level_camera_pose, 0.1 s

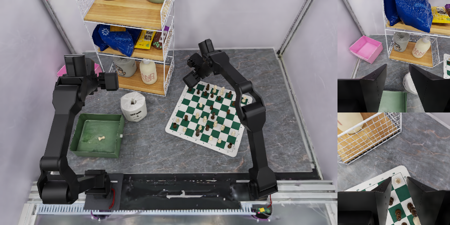R 101 871 696, -34 87 37, 73 0 68, 27. L -288 660 528, -1 65 76, 100 0 1, 39. Camera 946, -3 87 50, 100 3 0
R525718424466587537573500568027 L428665382499565576600500501039

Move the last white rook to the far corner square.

R530711423468586540577499564027 L428665382499565576600500501040
